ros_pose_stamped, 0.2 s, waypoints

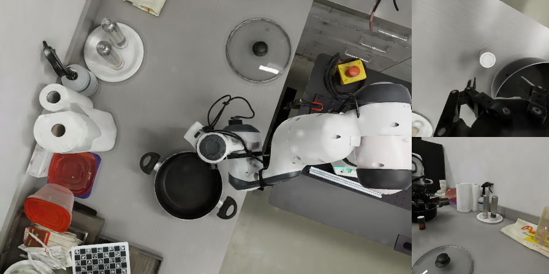R 448 156 138, -1 -2 -100, -43 90 -2, 83. Camera 461 186 1487, 1 -4 -100, -94 -34 0
pose: {position: {x: 0.4485, y: 0.1564, z: 0.1384}, orientation: {x: 0.218, y: -0.976, z: 0.010, w: 0.006}}
gripper: {position: 0.0828}

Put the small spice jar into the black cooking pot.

pose: {position: {x: 0.4312, y: 0.1418, z: 0.1388}, orientation: {x: 0.319, y: -0.948, z: 0.001, w: 0.002}}
